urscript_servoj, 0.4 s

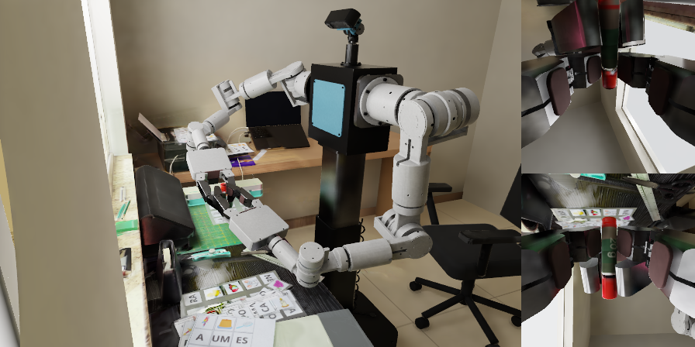R joints -32 51 10 -78 136 50 92, 469 -5 162, -4 90 -44, -100 -3 3, 24. L joints -81 -94 99 -93 -107 64 -75, 474 -29 216, 32 -90 30, 94 35 3, 24. Camera 752 1148 711, -32 -88 -34, -94 34 0
servoj([-0.5502, 0.8931, 0.1813, -1.3584, 2.3802, 0.8798, 1.6025]) # right
rq_move(195) # right
servoj([-1.4175, -1.6477, 1.7348, -1.6281, -1.8590, 1.1132, -1.3164]) # left
rq_move(194) # left

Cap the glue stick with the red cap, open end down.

servoj([-0.5484, 0.8898, 0.1822, -1.3739, 2.3818, 0.8689, 1.6148]) # right
servoj([-1.4205, -1.6485, 1.7275, -1.6210, -1.8643, 1.1186, -1.3097]) # left
rq_move(138) # left
